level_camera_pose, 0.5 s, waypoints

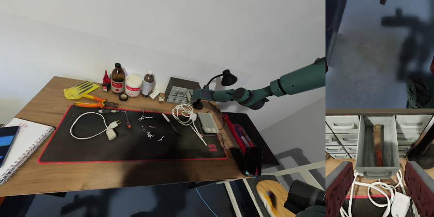R 328 376 501, -5 70 71, 100 0 7, 41. L -397 887 -161, -11 96 27, 92 0 40, 86. Base. Head -28 52. Camera 558, 20 72 67, 96 -27 0
R582594375495570571600500507041 L401722210489596527592500540086 B500500500 E500500

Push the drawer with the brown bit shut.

R582601374495570571600500507042 L401722210488596527592500540086
